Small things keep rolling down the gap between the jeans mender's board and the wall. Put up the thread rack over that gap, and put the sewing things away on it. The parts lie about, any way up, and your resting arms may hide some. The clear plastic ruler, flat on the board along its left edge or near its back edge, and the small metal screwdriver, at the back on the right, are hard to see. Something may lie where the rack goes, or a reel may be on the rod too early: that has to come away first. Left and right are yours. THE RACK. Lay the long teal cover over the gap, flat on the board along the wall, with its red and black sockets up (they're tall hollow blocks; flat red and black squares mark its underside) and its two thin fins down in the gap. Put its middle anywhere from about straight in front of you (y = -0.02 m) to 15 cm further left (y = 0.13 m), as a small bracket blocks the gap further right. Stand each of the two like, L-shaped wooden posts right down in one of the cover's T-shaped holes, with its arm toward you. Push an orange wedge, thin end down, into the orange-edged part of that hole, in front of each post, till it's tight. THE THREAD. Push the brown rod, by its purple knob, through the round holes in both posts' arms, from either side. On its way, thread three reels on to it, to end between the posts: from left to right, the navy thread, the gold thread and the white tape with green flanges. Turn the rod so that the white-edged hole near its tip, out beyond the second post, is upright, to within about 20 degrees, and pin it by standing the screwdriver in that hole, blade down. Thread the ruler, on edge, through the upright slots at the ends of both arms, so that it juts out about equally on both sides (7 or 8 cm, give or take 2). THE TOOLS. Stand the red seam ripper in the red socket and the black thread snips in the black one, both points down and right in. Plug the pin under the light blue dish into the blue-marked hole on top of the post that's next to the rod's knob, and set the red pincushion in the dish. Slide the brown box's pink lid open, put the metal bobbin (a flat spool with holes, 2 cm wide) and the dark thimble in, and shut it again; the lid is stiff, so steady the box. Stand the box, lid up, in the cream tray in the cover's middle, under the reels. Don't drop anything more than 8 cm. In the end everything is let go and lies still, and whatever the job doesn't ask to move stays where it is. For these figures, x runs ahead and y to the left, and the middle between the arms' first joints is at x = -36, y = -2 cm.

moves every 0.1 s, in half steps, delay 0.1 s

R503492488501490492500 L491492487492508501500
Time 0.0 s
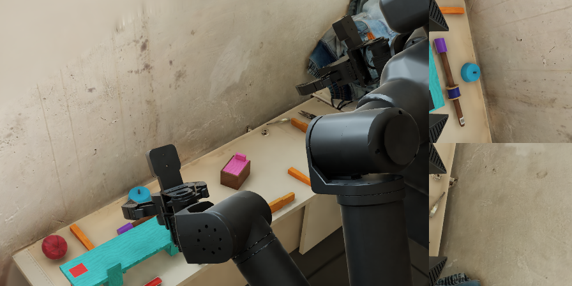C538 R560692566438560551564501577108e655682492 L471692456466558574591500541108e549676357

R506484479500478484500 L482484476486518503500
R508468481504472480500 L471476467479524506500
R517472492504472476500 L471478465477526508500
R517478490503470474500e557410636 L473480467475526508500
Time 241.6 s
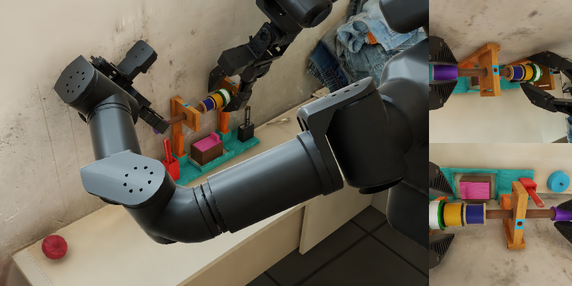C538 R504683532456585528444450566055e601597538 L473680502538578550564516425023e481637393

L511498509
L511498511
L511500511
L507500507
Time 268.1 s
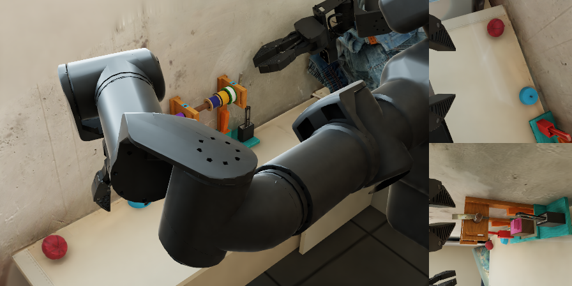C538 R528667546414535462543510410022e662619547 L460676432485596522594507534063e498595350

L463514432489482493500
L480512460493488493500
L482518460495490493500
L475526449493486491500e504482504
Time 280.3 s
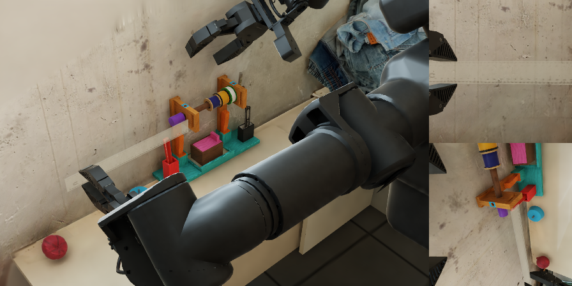C538 R490650520426567506447447434108e619615547 L436681460435501576501600499033e492614354

L498494502502500500490
L498494502
L498494502500500500504
L496496502
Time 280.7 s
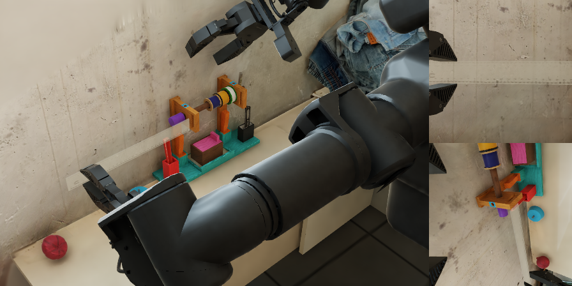C538 R490650520426567506447447434108e619615547 L436681461435501576501600500033e492614354

L496496502
L498498500500500500490
hold
L498498498500500500504
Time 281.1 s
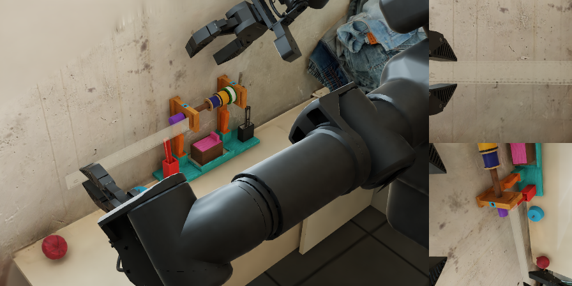C538 R490650520426567506447447434108e619615547 L436681461435501576501600500033e492614354

hold
hold
hold
L500500500500500500490
L504500504502500502504
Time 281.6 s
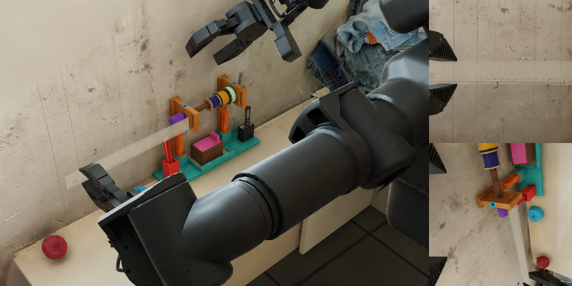C538 R490650520426567506447447434108e619615547 L436680461435501576501600500033e492614354

L507500507
L511502509
L513500509500500500490
L515500512
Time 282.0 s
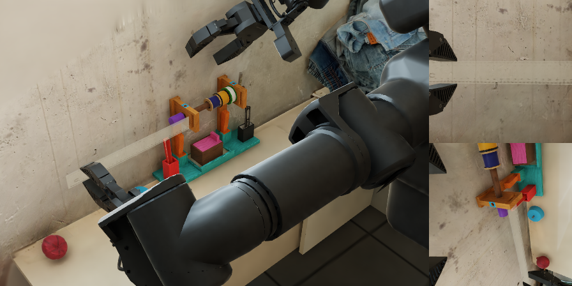C538 R490650520426567506447447434108e619615547 L437680462435500576500600500033e492615354

L515500512500500500504
L515502512
L515502514
L511502509
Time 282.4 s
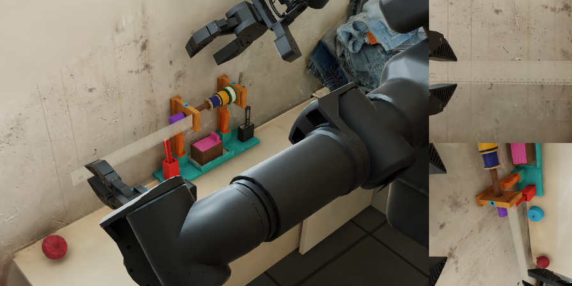C538 R490650520426567506447447434108e619615547 L438680463434499575499600500033e492616354

L511502507502502500490
L511502507
L510502505500502498504
L506502503
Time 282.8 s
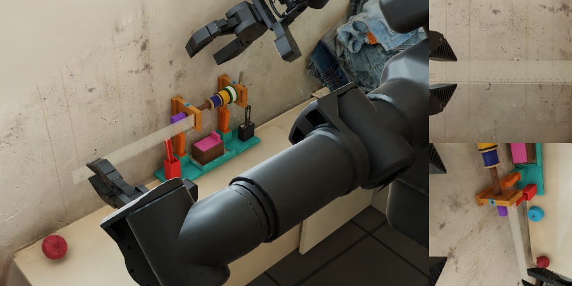C538 R490650520426567506447447434108e619615547 L439680464434499575499600500033e491617355

L508502503500502498490
L506502503
L504502502500502500504
L504500502
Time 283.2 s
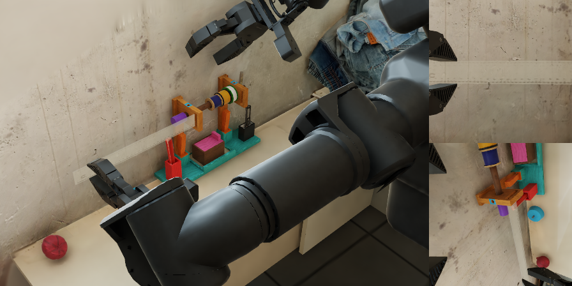C538 R490650520426567506447447434108e619615547 L440680464435499576499600500033e491617355

L502500500500500500490
hold
L500500500500500500504
hold
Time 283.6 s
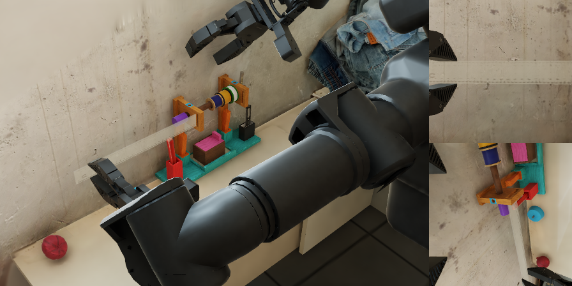C538 R490650520426567506447447434108e619615547 L440680464435499576499600500033e491617355

L500500500500500500490
L494500495
L491500493500500500504
L491500491
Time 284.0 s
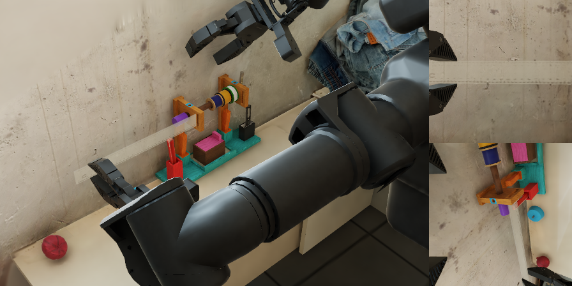C538 R490650520426567506447447434108e619615547 L440680464436499576500600501033e491616355

L487500489500498500490
L481500486
L483500486500498502504
L487500491
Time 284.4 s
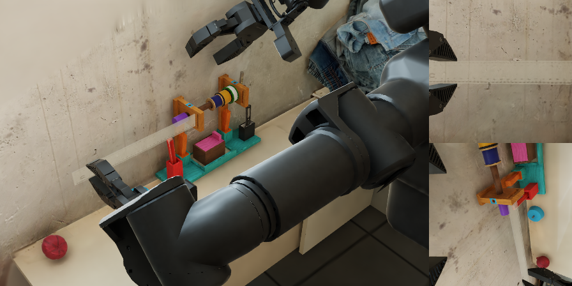C538 R490650520426567506447447434108e619615547 L438680463436499576500600502033e492616354

L493500493498498502490
L495500493
L494500495498498502504
L492500495
